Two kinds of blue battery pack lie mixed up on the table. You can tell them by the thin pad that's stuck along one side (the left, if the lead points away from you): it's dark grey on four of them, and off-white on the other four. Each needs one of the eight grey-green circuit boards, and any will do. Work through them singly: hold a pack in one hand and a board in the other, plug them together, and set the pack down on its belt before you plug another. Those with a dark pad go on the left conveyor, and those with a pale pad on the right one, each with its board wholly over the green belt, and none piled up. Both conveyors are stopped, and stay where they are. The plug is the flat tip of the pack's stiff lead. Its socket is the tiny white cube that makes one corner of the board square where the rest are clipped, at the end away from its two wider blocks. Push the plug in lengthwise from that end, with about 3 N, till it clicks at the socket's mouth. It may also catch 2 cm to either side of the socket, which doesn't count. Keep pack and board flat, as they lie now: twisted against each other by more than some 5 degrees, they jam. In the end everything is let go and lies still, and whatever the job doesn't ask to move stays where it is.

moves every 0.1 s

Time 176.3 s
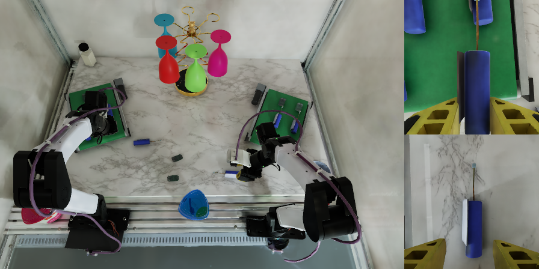C561 R533722339445583501510505599039 L410716379491590542595495532022

L483512514506488505490
L485515513506491505490
L486516511505492504490
L487514511505493504490
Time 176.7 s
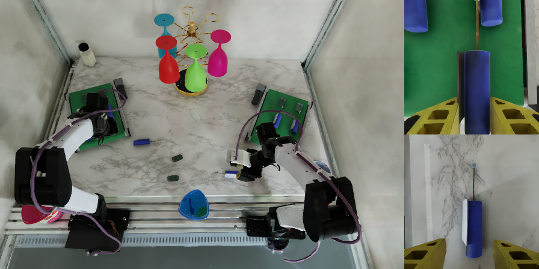C561 R533722339445583501510505599039 L409719380489590542594495535022

L487512512505493504490
L487513511505494505490
L487514510504494505490
L487512509504494505490
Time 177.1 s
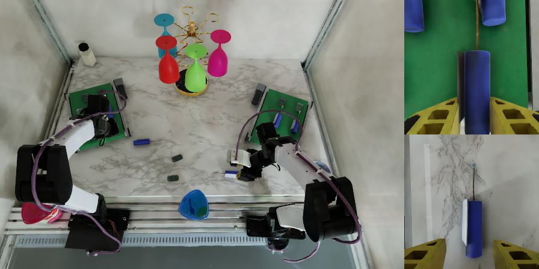C561 R533722339445583501510505599039 L409721380489590543593494535022

L487509510504494504490
L488508508504494504490
L488508508503494504490
L488508507503494504490
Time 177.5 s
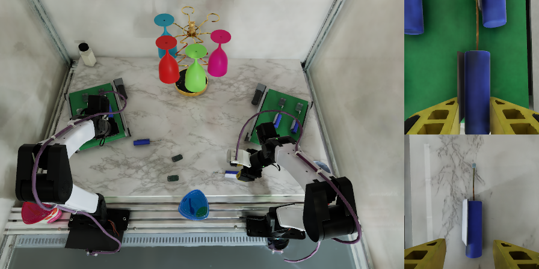C561 R533722339445583501510505599039 L409722381489589544593494536022

L488507507503494504490
L489506506503495504490
L492500507504496503490
L495498506503498502490
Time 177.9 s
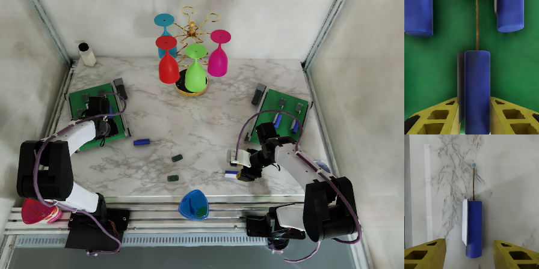C561 R533722339445583501510505599039 L406724382484588544592497540022

L498498504
L499499502
hold
hold
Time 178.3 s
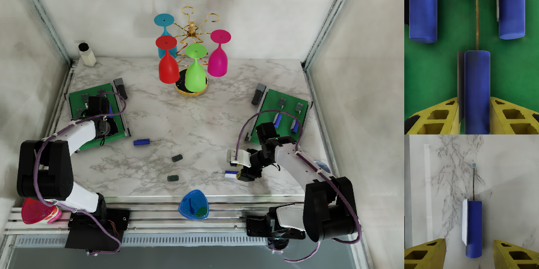C561 R533722339445583501510505599039 L406723382483588545591497540022

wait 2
R500506504502500500500 L501500500500501500514
R501512508504499501500 L501500500500500500513
R502519507 L501500500500500500512
R503525503
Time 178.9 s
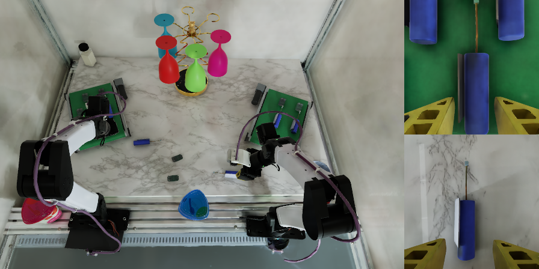C561 R533724341444583504510502599039 L406723383483587546591497540034

R502525500 L501490499
R501523499499499500500 L501480499
R501519498 L501465499
R500517497 L501450500
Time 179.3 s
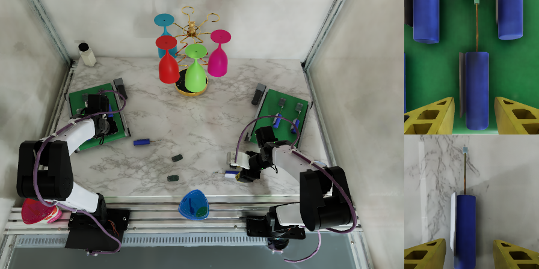C561 R534730341445583503510503599039 L406720383483588545591497540034

R501514496498499500500 L501448500
R502515490495499499500 L507463494501504499507
R504517485493499498500 L514482487500508499507
R504514485493499499461 L525493482500515498500
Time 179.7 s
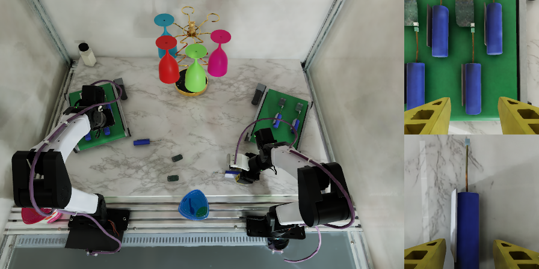C561 R534733340445584502510504599039 L406710384483586548592496540040

R503511488495499499461 L534495481502520497500
R502506492497499499479 L544498479504526497500
R501504495498499499479 L547497482506529496500
R500491497499499500479 L548494485508530496500
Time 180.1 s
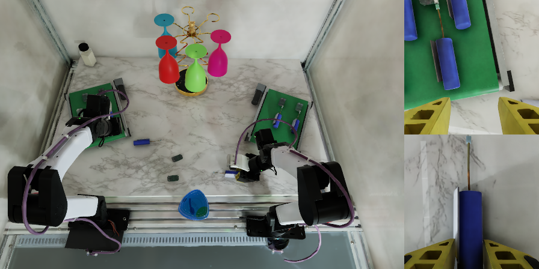C561 R534734340445583501510505599022 L416711378495585552598493520040

R500477498500499500490 L549492488509530495500
R500467498 L550492488510531495500
R500459500 L550493488510531495500
R500466497 L549495488510531495500
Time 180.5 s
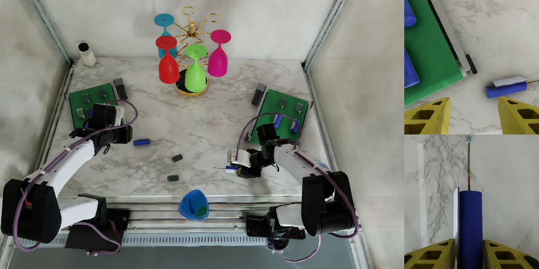C561 R534726341444583504510502599022 L427711375510582556599490497040

R501475492496499499490 L549496488511531495500
R502486490495499499490 L548497488511531495500
R501491491496499499490 L548497488512531494500
R501493494 L548496489512531494500
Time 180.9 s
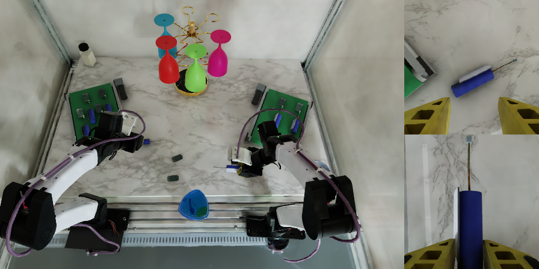C561 R534721340445583502511505599022 L440714371529578556594488468040

R501493496 L548495488513532493500
R500493498 L549494488513532493500
R500493499 L549494487513532493500
R500494500 L550495486512532493500
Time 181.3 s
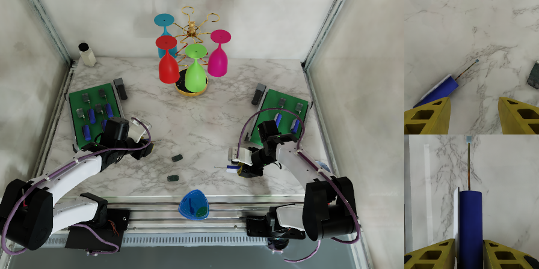C561 R534720340445583501510505599022 L452716368546572552582489443040

R500497499 L549498485512532493500
L548501484511532493500
L547500483511531493500
L537496487510525494500
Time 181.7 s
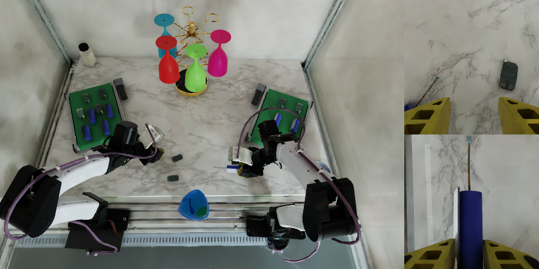C561 R534720339445583501510506599022 L464719365560568542564490424040

L532498489509520494500
L527501490507515495500
L526505489505513495500
L523504489505512496500
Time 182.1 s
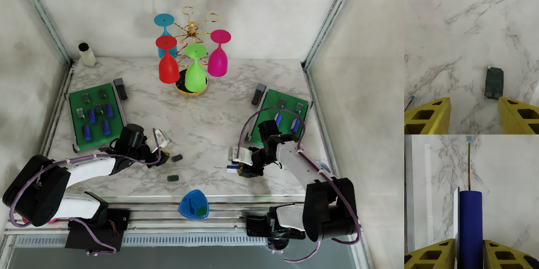C561 R534720339445583501510506599022 L470722363565565538556492418040

L520501492505510495500
L518499492505510495500
L517499492504509496500
L516499491503509496500
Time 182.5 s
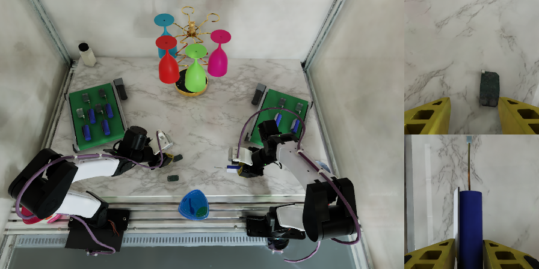C561 R534720339445584501510506599022 L473724363567564537553494415040

L516500491503509496500
L514501491503509496500
L513500491502508497500
L511497491502507497500
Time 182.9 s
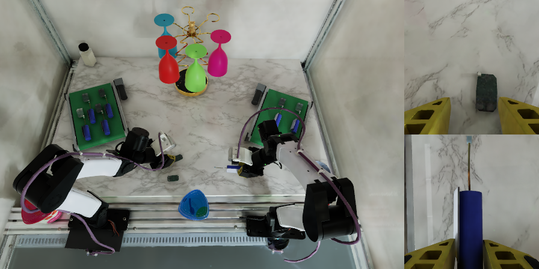C561 R534720339445584501510506599022 L475726362569563536551494414040

L510495492502507497500
L509495493502506497500
L508496492502506497500
L508496492501506497500
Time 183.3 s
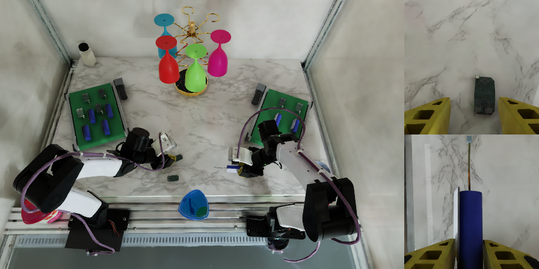C561 R534720339445584501510506599022 L476725362570562536549495413040

L507497493501506498500
L505497495501504498500
L503498497
L502499499
